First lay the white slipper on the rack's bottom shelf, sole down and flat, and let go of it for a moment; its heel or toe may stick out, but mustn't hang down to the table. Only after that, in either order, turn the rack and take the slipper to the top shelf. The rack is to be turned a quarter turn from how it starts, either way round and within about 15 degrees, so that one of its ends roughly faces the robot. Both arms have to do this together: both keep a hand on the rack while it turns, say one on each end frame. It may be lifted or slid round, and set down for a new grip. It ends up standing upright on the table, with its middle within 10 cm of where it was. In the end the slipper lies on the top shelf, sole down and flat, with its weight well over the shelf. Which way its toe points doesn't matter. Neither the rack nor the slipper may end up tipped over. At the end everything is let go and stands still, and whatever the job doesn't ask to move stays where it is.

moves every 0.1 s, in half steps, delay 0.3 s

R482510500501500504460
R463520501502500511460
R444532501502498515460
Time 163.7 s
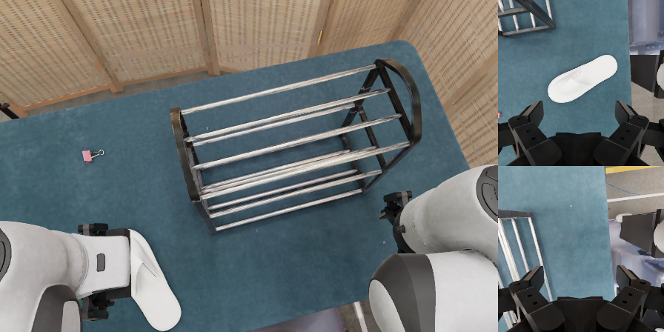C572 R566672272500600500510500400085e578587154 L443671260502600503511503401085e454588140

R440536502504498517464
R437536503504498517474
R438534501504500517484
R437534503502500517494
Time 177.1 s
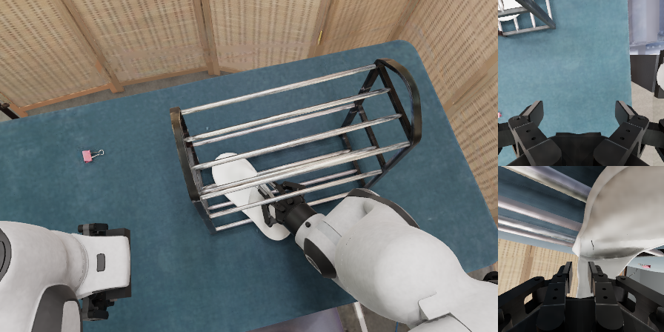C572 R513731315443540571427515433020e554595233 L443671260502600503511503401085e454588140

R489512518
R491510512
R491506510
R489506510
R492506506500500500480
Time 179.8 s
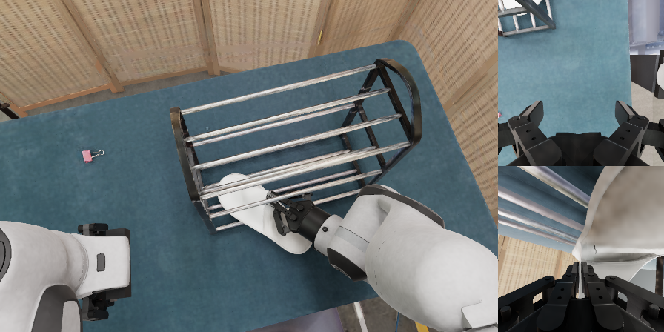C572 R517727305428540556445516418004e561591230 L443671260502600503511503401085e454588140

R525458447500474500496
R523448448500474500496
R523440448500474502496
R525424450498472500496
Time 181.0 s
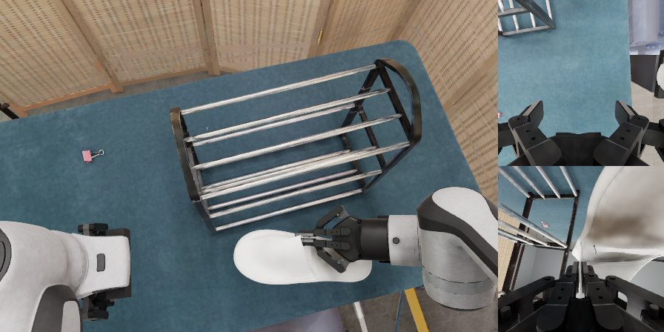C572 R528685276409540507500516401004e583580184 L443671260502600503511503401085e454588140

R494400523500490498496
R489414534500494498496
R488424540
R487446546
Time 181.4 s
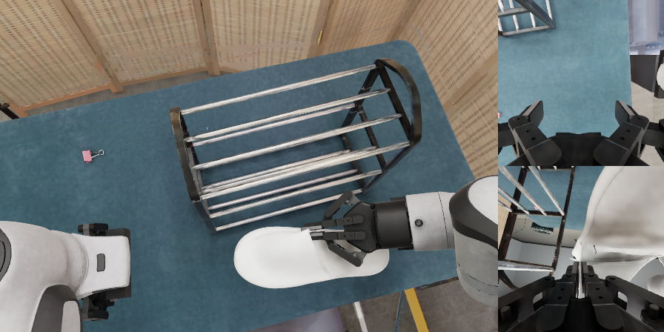C572 R528663277408540498509516402004e585582173 L443671260502600503511503401085e454588140

R484456550
R484466558498502500496
R483470560500504500496
R482480564500506500496
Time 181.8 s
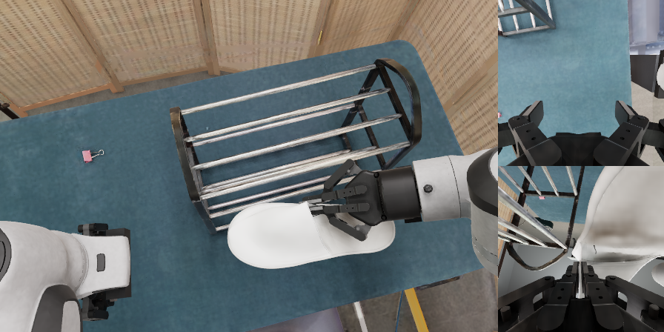C572 R525648285409540496511516402004e584581175 L443671260502600503511503401085e454588140

R482486566500508500496
R481496569500510500496
R481498569500510500496
R482506566500510500496
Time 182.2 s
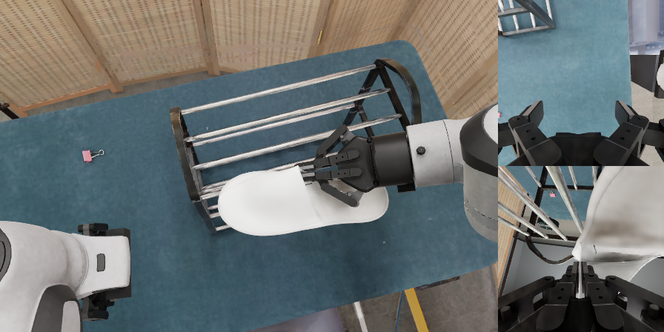C572 R522643297408540499508516402004e582580184 L443671260502600503511503401085e454588140

R481510568500512500496
R484516566500514500496
R485518560500512500496
R490512539500508500496
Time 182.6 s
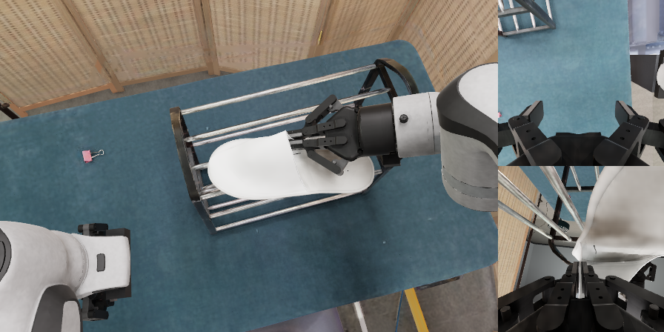C572 R518644311409540505501516401004e579579194 L443671260502600503511503401085e454588140

R494512532500506500496
R495512530500508500496
R492514533500508500496
R491514527502508500496
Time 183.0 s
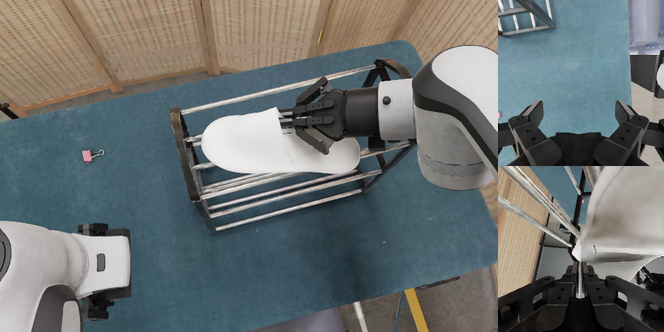C572 R515647321409540512494515401004e576580202 L443671260502600503511503401085e454588140

R495508519502508500496
R499508514500506500496
R497508514500504500496
R499510514500506500496
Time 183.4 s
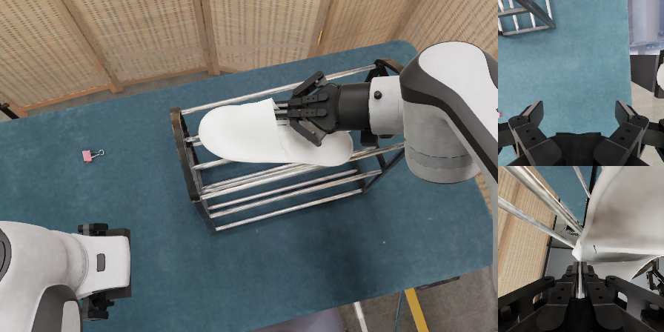C572 R514650327410540517489515402004e575580205 L443671260502600503511503401085e454588140

R499510514500508500496
R498512510500508500496
R499508506
hold
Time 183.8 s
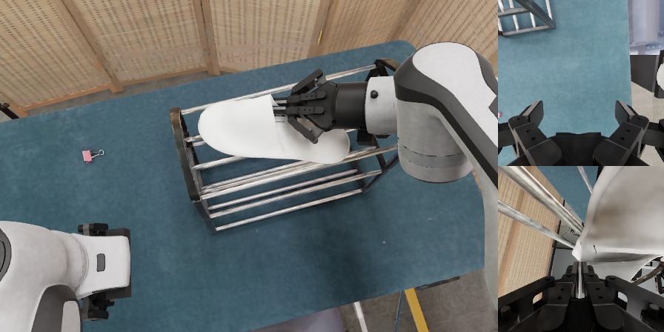C572 R514652329411540520485515402004e574581206 L443671260502600503511503401085e454588140

hold
hold
hold
hold
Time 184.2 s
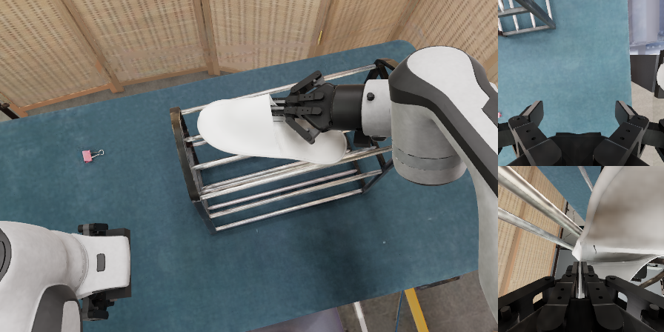C572 R513653330411540522483515403004e574581207 L443671260502600503511503401085e454588140

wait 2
R500498500500500500517 L505494512502494499460
R500498500500500500517 L511486523505486495460
R502498499500500500516 L516480535508480494461
R504500499500500500513 L517478539508478494470
R522492493 L518476544510478494479
R538484489 L519476542510476494487
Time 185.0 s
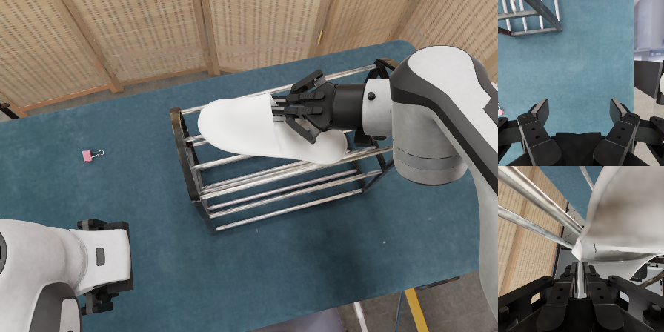C572 R513653330411540522482515403012e574581206 L445669263504600506518505402068e454588141

R543478486506488491500 L519476542510474492500
R534480488512476484500 L519476540508476492500
R526484496513470481500 L519472540510476492500
R531488501515468481500 L519472540510474494500
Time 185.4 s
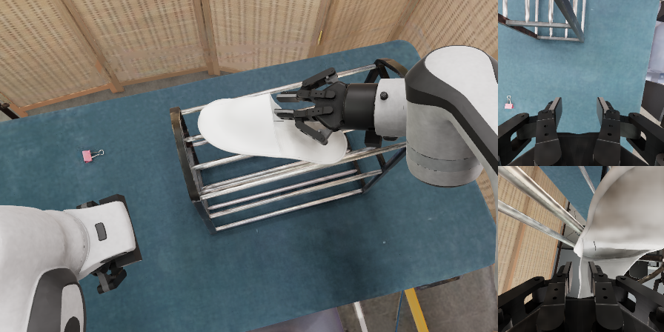C572 R519650329411540522484517403020e575580205 L448663271507599514535511407042e455586143

R534490502515468481500 L522472536510474494500
R532490504515470481500 L520472536510476494500
R532490504513470479522 L520470536510476492500
R534490504513470479522 L519470531510474492500
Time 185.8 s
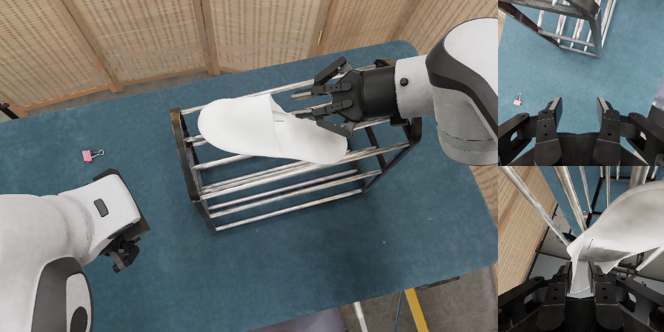C572 R525647328414550509507529404020e576581207 L452658279509597523553515417042e457585145

R537490507513468481520 L522472528510474492500
R539492508515468481510 L522470528510474494500
R539492510515470481500 L520472526510474494500
R537490509515470481500 L520470526510474494500
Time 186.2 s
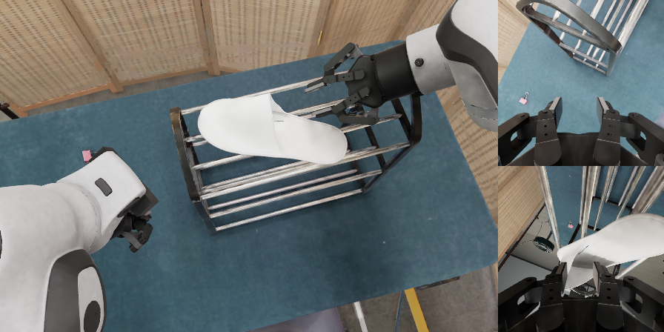C572 R532644328422562497532537413037e575582212 L457651286509594532569518429042e459585146

R537490507513470481500 L521474524510474492500
R539492510513470481500 L521474522510476492500
R539492510513470479500 L519476521512476495500
R541490510513468479500 L520478519512474495500
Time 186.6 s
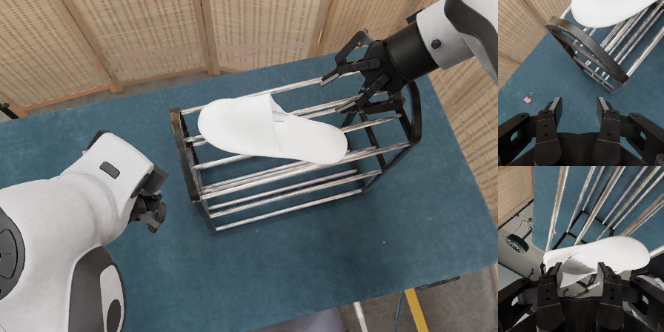C572 R539642330433573489556540428042e575584218 L461645292506591541582519446042e462586147

R541488510515468481500 L520482517512474495500
R541490510515470481500 L519482517510474492500
R541492508513470481500 L518486519510474492500
R539490510513470481500 L518488519512474495500
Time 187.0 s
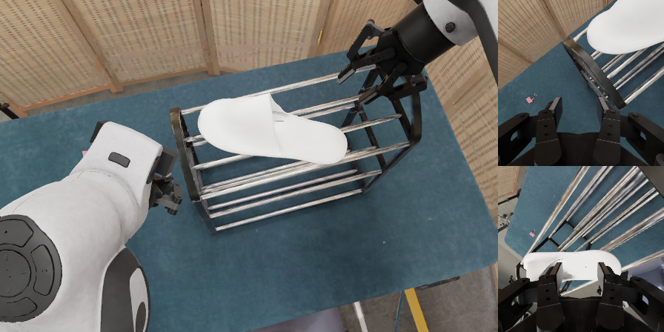C572 R547640332447583484576538447042e574586223 L465640296502587549591518464042e466586146

R536492511513470481500 L519494517512474495500
R536494511515470479500 L517498514512476495500
R537496509515470479500 L515502514512476493500
R536496511515470481500 L515504516512474493500
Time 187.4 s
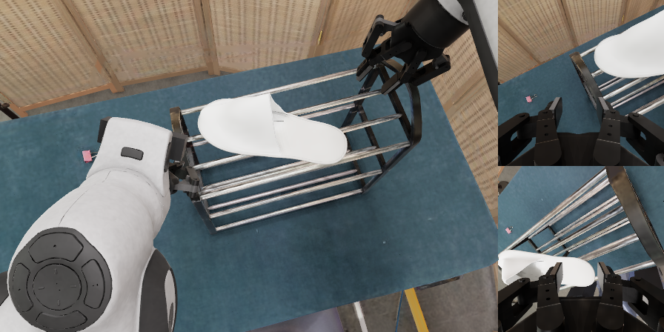C572 R556638334463591483590531470042e573587226 L469637300497583556597515483042e471588146

R539500510515470481500 L513510514512474493500
R537500509515470481500 L513512514512476493500
R519502505509482488500 L506508508507486496500
R516506504507486489500 L505508505507488498500
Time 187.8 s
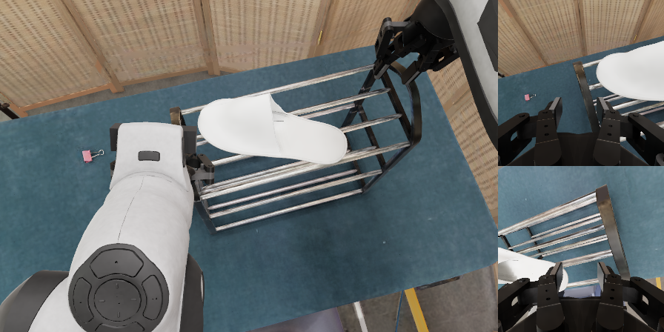C572 R563637336479597487598520495042e572587226 L473637303490578562599510503042e476589147

R521508507509484490500 L505506505507486496500
R523508506509482488500 L507512506509486496500
R514504501506488493500 L505510505505492497500
R512504503503492495500 L501504504505494497500
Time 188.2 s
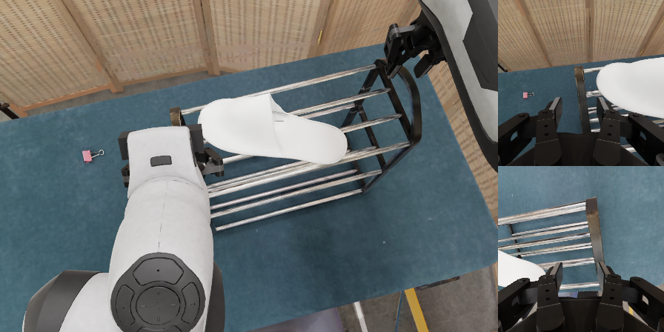C572 R568637338490599493599511511042e572586224 L474639304486575565599506515042e481591147

R511506505506490493500 L501504502503492497500
R514508503506490491500 L503506503505492497500
R512508501506490493500 L503508503505492497500
R512506501503492495500 L501504502504494499500
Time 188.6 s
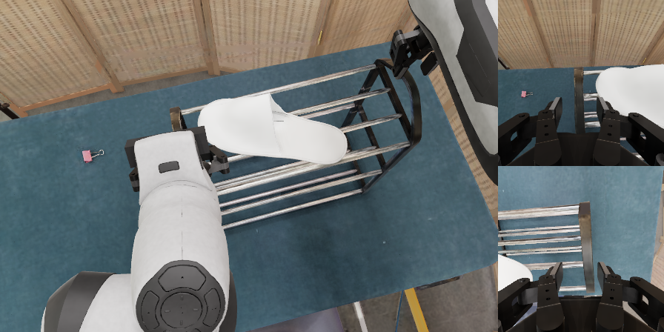C572 R572638339495600496598505520042e572585222 L475640305483572567598502522042e484592147

R508504502
hold
hold
hold
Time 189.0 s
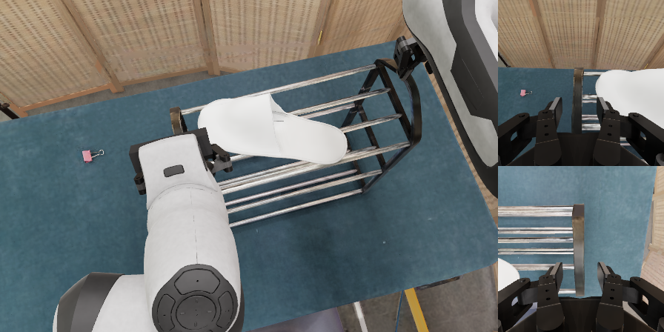C572 R574639339500600499597501526042e573585220 L476642306481571568596500526042e487594147

hold
R499518498 L493514511
R495534495 L488526522
R495544495500500500488 L487532530500500498489
R497540497502500500488 L489528528500502500489
R500528500502500500491 L495518519500502500492
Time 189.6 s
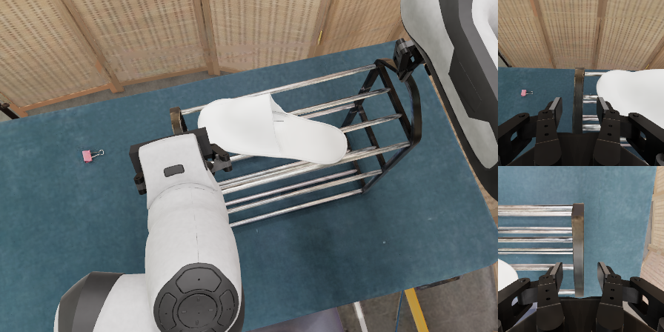C572 R574641339500600499596500526042e573585220 L475643307481571568596501527042e487593149

R500524500 L498516518
R500512500500500500470 L500508510502500500469
R500504500500500500470 L501504506501500502469
R502500500500500500469 L502500500500500502473
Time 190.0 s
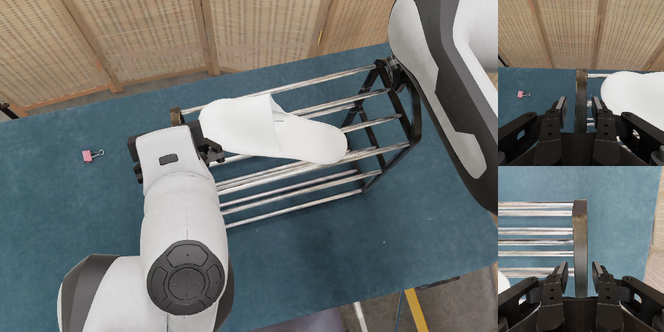C572 R573649338500600500596500527030e573584218 L473648311482571568596500526031e486590155

R502500500500500500478 L500500500500498500482
R498500500500500500485 L498500500500498500486
R498500500500500500485 L498500500500498500486
R500492500498500500485 L498492500500500500486
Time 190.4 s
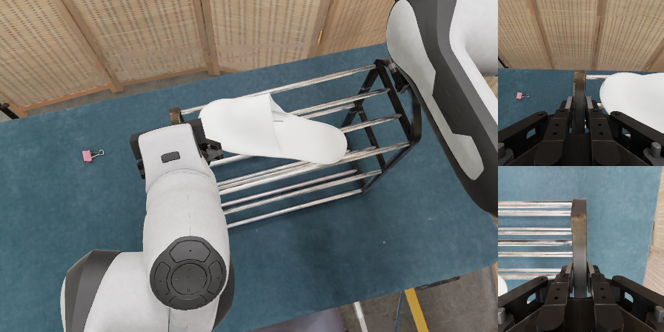C572 R573650338500600500596500527015e573584218 L473649312482571568597500526014e486590157

R500484500 L498484500
R500472500 L498472500
R500464500 L500464500
R502476499 L500476500
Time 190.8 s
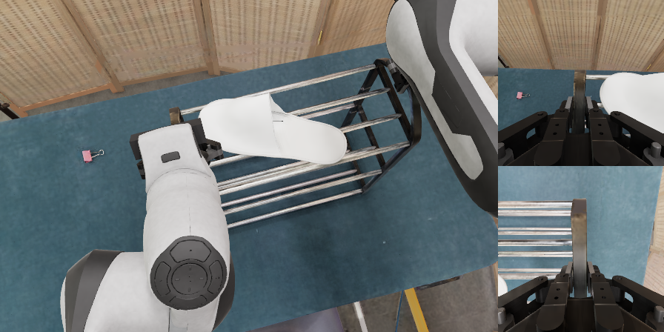C572 R573649339500600500596500527015e573584218 L473649312481571568596500526014e486590156

R502490499 L500490500
hold
hold
R502496500 L502496500
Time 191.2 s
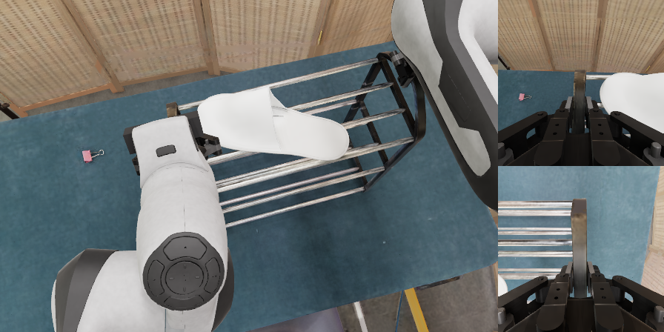C572 R573645339500600500596500527015e573584219 L473644312481571568596500526014e486590155

hold
hold
hold
hold
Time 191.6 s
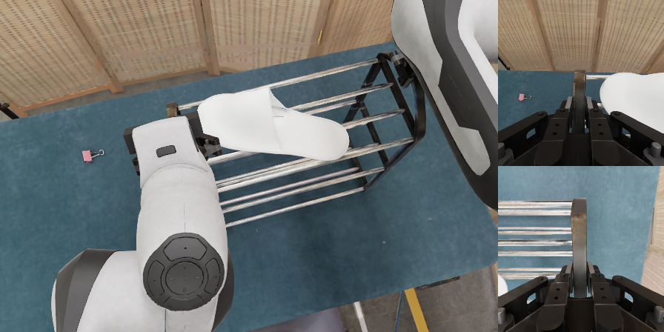C572 R573645338500600499596500527015e573584218 L473644312481571568596500526014e486590155

R504500483502510500490 L498500516500510500490
R509500463502520500490 L494500533500518500490
R512500443502528500490 L494502550500528500490
R509500438500530498490 L495502554498530500490
R506502435500532498490 L499502553498532500490
R501500436502532500490 L501498556499532498490
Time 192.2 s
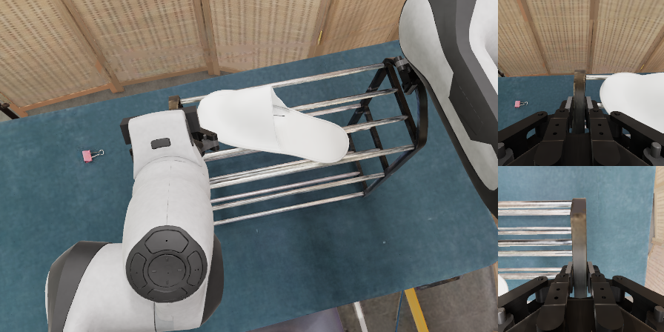C572 R575644334500600499599500517015e574583214 L473644317487570570599501517014e481587160

R497500435502532500490 L505498555500532498490
R495500435502530499490 L509500554499532498490
R493500436502530499490 L514500553499532498490
R489500437502532499490 L518498554499532498490
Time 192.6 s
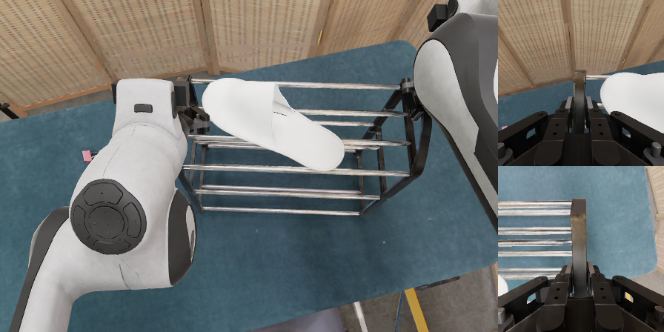C572 R576645320500600499600500493015e578580201 L473644328504571571600501494014e467581173

R486500439500532500490 L522496553499532498490
R482500440500532500490 L524498551500532498490
R478500439502532500490 L529498550500534498490
R475500440502532499490 L533496551500534498490
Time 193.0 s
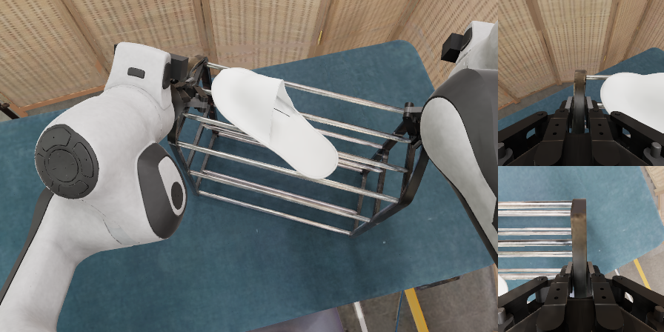C572 R574645307500600499595500470015e581579188 L475644339520571567596501471014e457580185

R471500441502532499490 L536496548499534498490
R468500445502532499490 L538496546499532498490
R466500446502532500490 L543496543500532498490
R463498448502532500490 L545496542500534498490
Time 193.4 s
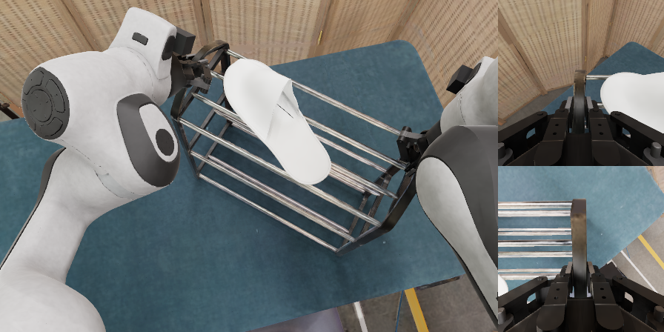C572 R570645295500600499585500448015e582581176 L481645349536571560586501448014e454582198

R459498451500532500490 L548496541500534498490
R454500454500532500490 L550496539500534498490
R453500458502532500490 L553494536500532498490
R453500458502532499490 L558492533500534498490
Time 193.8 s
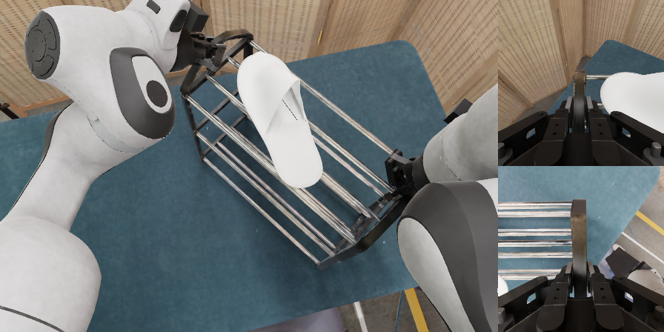C572 R563644284500600500571500429015e581583165 L490645357549571550571501429014e451586210

R448498460500534498490 L561492527499534498490
R445500464500534500490 L559492527499534498490
R447500473502530500490e494508482 L556492522499530498490
R450502475502528500490e496508483 L557492518500530498490
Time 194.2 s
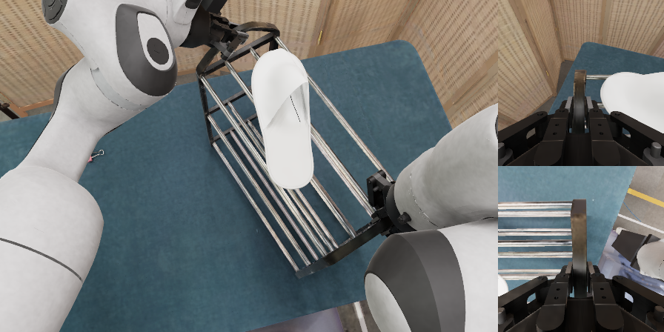C572 R553644274500600500551500414015e580586158 L500645364560571536551501414014e449593223

R463510483502520500490 L544500513500522498490
R472518489500514500490 L531510508500516498490
R487524495500506500490 L516514504500506498490
R493522496 L508512502
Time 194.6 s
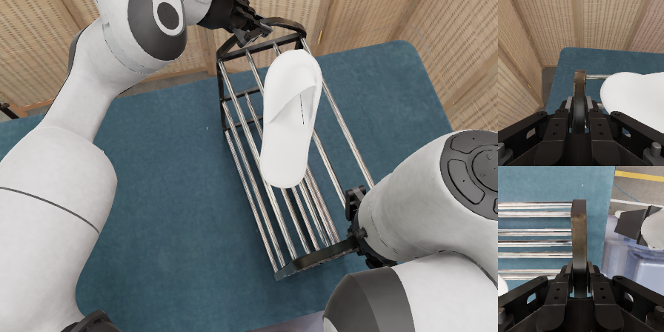C572 R543645269500600500531500405015e578587155 L511646367567571522531500405014e449603234

R498514500 L503504503
R499510498 L504502501
R499506498502500500528 L504502501500500498529
R499506498502500500528 L502502500500500498529
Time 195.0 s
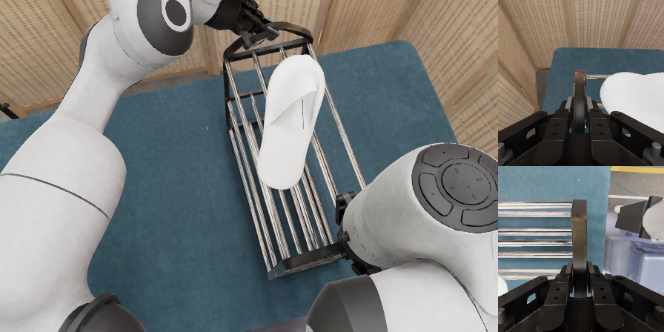C572 R540648268500600499527499404015e577587154 L514649368568571518526500404014e450607238

R498502500500500500528 L500500502500500498528
R498500500500500500519 L500494498500500498520
R498482500500500500510 L489478493500502498511
R500464500 L478466488
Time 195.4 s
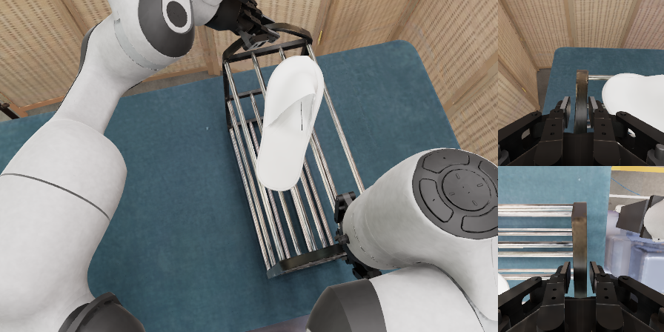C572 R540649268500600500526500403029e577588153 L513650368567571519527500404027e450607238

R500446500 L465456483
R502442500 L461454482
R501450502 L469460484
R501456502 L474464488
